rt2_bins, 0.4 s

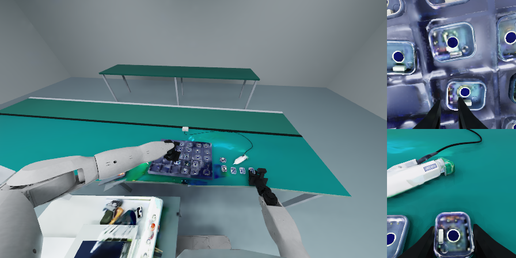R 498 -366 17, 92 -10 -39, -10 -99 0, 39. L 577 197 52, 17 -6 -98, -25 -97 1, 17. Base. Camera 158 59 777, 72 0 -70, 0 -100 0

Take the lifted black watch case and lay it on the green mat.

0 128 128 128 128 128 128 162 131 129 127 128 127 125 204 128 128 128
